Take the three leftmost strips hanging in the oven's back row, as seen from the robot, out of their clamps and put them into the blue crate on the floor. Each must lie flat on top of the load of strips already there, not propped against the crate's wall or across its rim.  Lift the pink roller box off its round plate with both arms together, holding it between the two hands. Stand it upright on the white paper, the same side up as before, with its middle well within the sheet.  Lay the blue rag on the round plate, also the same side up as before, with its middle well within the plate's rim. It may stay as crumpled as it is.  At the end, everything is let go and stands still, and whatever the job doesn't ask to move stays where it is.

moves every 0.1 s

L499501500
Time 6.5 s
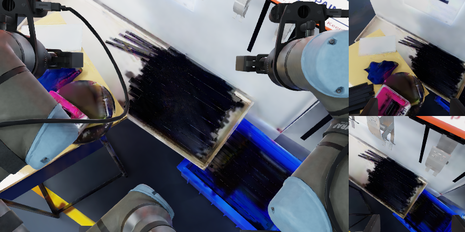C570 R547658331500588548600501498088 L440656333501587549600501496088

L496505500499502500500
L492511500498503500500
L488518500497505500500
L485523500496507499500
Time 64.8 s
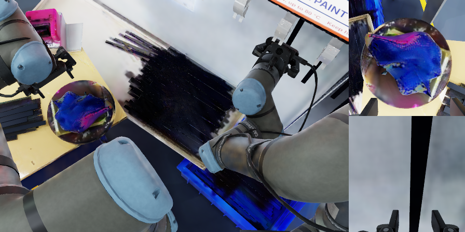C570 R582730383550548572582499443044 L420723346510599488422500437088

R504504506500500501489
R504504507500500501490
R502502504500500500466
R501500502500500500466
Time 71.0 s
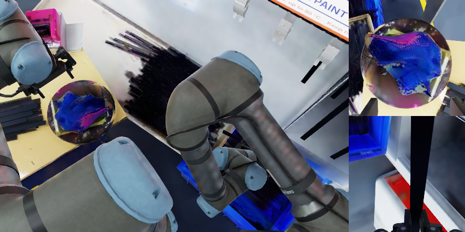C570 R606831314585553504530446579014 L420723346510599488422500437088

R540550444465501491490
R526531462477501494490
R512514482490501497490
R502503496
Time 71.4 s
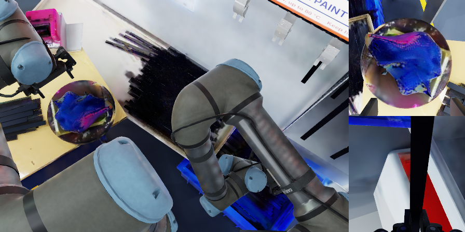C570 R616841302589545490527466590014 L420723346510599488422500437088

hold
hold
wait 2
R499506501500500501490
R496522504500501504490
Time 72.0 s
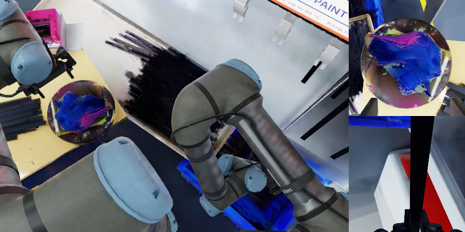C570 R615842302589545490528466590014 L420723346510599488422500437088

R492544507500502507490
R488567511500504510490
R485584513501504512490
R485597515501505514490
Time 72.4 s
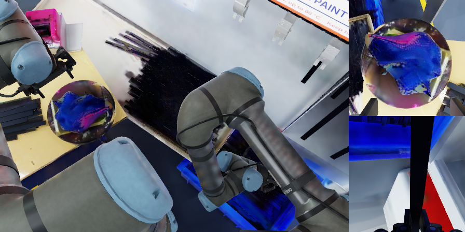C570 R610867307581557487536470588014 L420723346510599488422500437088

R486604514502504516490
R487607513503504517490
R488605511504502517490
R491599509504502516490
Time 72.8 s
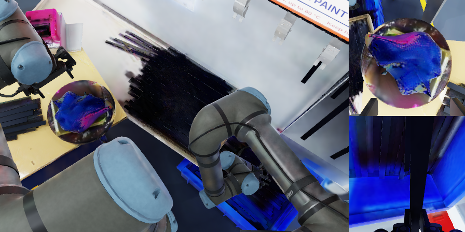C570 R605906312567573486545475586014 L420723346510599488422500437088

R493589507504500515490
R495576504504500513490
R496561502504499511490
R498546500504500509490
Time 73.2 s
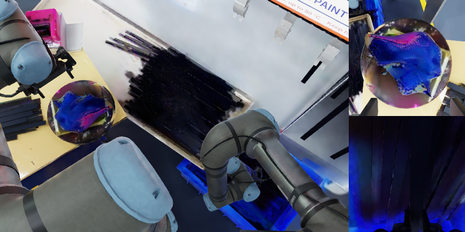C570 R603932314554584490549479585014 L420723346510599488422500437088

R499528499502499506490
R500512499
R501502499
hold
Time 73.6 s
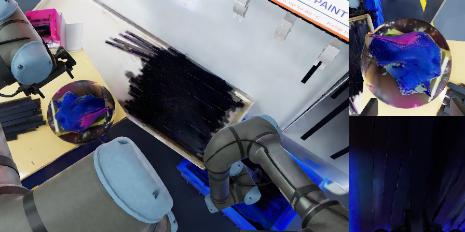C570 R603937313551586491549480585014 L420723346510599488422500437088

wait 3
R500501500
R500502500
R500503500
R500503499
R500503499
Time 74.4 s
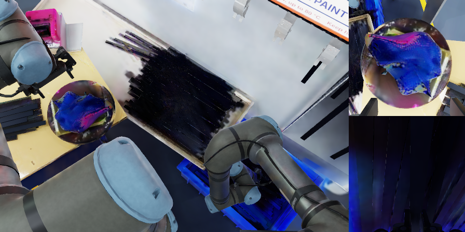C570 R603938313551586491549480585014 L420723346510599488422500437088

R500503499
R500504500
R500504500
R500503500
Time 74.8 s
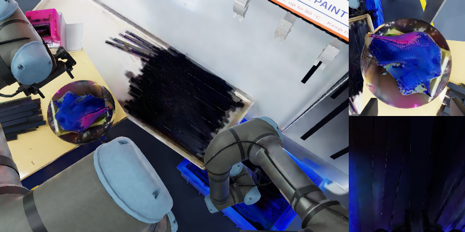C570 R603939313551586491549480585014 L420723346510599488422500437088

R500502499
R500502500500500499531
R500502500500500499531
R500502500500500500531
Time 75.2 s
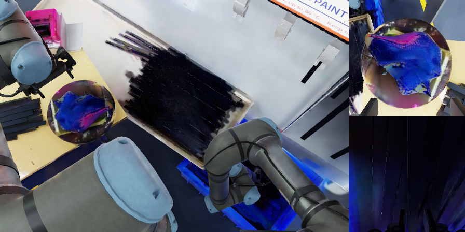C570 R603940314551585491549479585032 L420723346510599488422500437088

R500501499500500500520
R500501499500500500506
hold
hold
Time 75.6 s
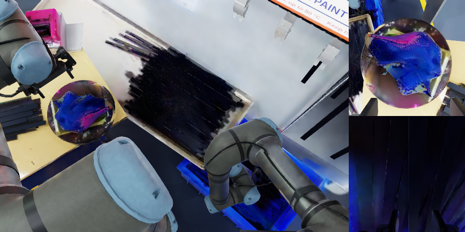C570 R603940313551585491549479585045 L420723346510599488422500437088

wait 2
R499497500
R497490500501501499500
R493478501502502498500
R488465503503503496500
R485453501503504495500
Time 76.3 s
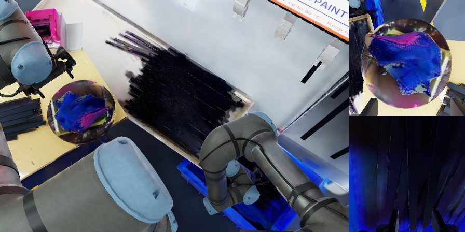C570 R601932312554584491551476583045 L420723346510599488422500437088

R484442499504504493500
R483433497505504493500
R484425495507504492500
R486419493508504492500
